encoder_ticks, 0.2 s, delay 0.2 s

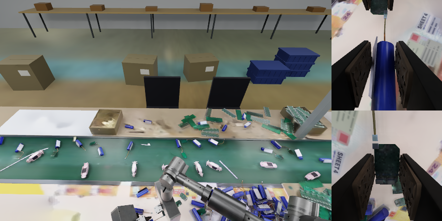R joints 128 -115 -124 -64 17 88 -58, 326 -8 72, 1 -1 -100, 91 42 1, 23. L joints 112 115 -51 -92 -7 34 35, 278 69 81, 32 -59 -74, -89 -45 -3, 22. Torso joints 397. Base. Camera 83 0 890, 75 -1 -66, -1 -100 0
3503,736,640,1317,2238,3054,1387,23,3319,3361,1467,999,1967,2430,2451,22,397,0,0,2048

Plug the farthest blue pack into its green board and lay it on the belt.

3504,736,638,1316,2244,3053,1388,37,3319,3361,1467,999,1967,2429,2447,0,397,0,0,2048
